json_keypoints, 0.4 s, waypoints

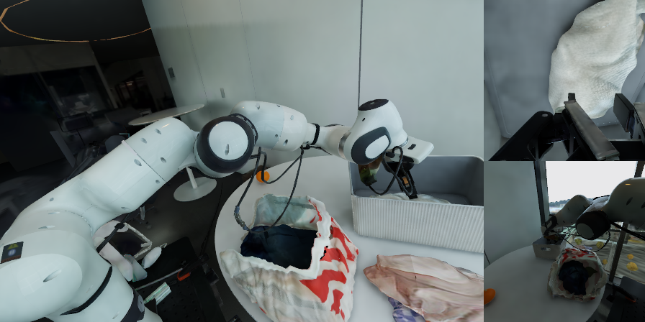R 878 -122 104, 37 -17 -91, 75 64 18, 44. Camera 205 -387 557, 36 84 -40, 86 -46 -20
{"arm": {"points": [833.4, -101.6, 213.8, 854.4, -142.5, 98.4, 902.0, -101.7, 110.2]}}

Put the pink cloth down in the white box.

{"arm": {"points": [833.5, -104.8, 206.7, 837.2, -156.6, 85.8, 917.9, -88.1, 107.1]}}
